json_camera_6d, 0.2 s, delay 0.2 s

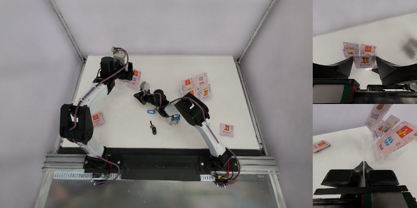R -132 -56 1076, -88 -38 29, 47 -77 42, 0. L -175 -193 986, 34 -51 79, 94 27 -22, 78. Camera 941, -1 -50 -87
{"right": {"position": [-0.132, -0.056, 1.076], "rotation": [-0.061, -0.509, -0.859, 0.470, -0.773, 0.425], "gripper": 0.000}, "left": {"position": [-0.175, -0.193, 0.986], "rotation": [0.105, -0.813, -0.573, 0.936, 0.275, -0.218], "gripper": 0.078}}

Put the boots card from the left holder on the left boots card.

{"right": {"position": [-0.133, -0.043, 1.087], "rotation": [-0.096, -0.536, -0.838, 0.462, -0.770, 0.440], "gripper": 0.000}, "left": {"position": [-0.272, -0.090, 0.976], "rotation": [-0.174, -0.983, -0.054, 0.985, -0.174, -0.007], "gripper": 0.073}}
